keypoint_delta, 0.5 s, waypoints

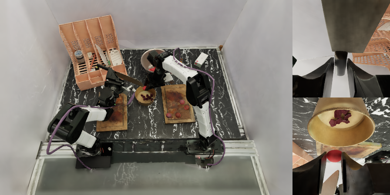R 2 860 545, -24 97 -8, 28 -2 -96, 27. L -200 743 573, 14 -5 99, -29 95 9, 22. Camera 971, -1 88 48, 100 1 0

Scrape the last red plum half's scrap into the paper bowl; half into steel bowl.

R500502500505500499503501507 L499500500500482498489523503
